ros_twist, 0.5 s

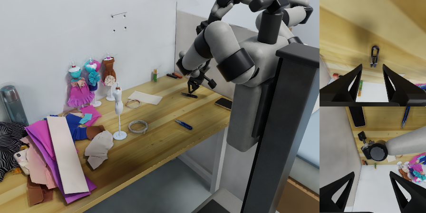R 369 -180 351, 30 -1 -95, 4 100 0, 90. L 453 -194 42, 27 13 -95, -41 91 1, 52. Camera -409 805 772, 63 -55 -54, -66 -75 0

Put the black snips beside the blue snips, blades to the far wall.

right_twist: {linear: {x: 0.000, y: 0.000, z: 0.000}, angular: {x: 0.00, y: 0.00, z: 0.00}}
right_gripper: {position: 0.089}
left_twist: {linear: {x: -0.013, y: 0.012, z: -0.041}, angular: {x: 0.00, y: -0.01, z: -0.09}}
left_gripper: {position: 0.053}
